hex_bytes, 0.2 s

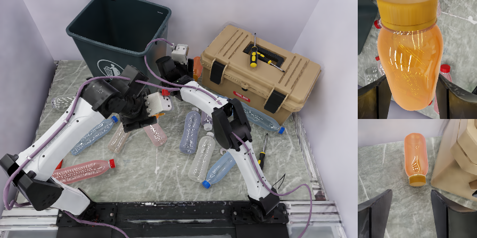R 53 827 744, 35 32 88, 94 -19 -30, 56. L -118 691 423, 29 88 36, 27 29 -92, 56. Camera 957, 2 85 52, 100 -3 0

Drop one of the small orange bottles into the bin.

7D57A58F58017DA7B75DE8596B87798D987377ED17
